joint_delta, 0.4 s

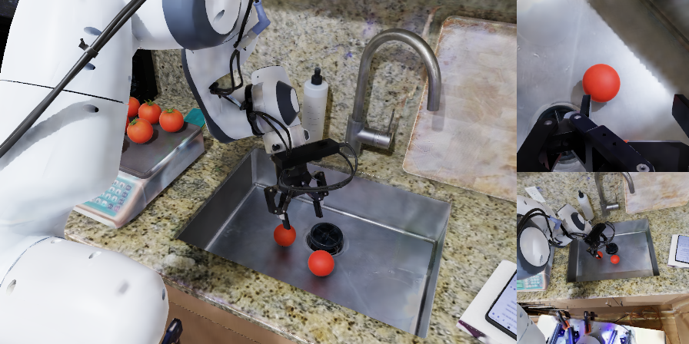R joints 15 36 -10 -111 -24 124 -32, 526 -43 138, -27 -46 -84, -84 55 -3, 77. Camera -92 -307 825, 66 41 -63, 53 -85 0

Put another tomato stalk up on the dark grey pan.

R511592477549454516612499
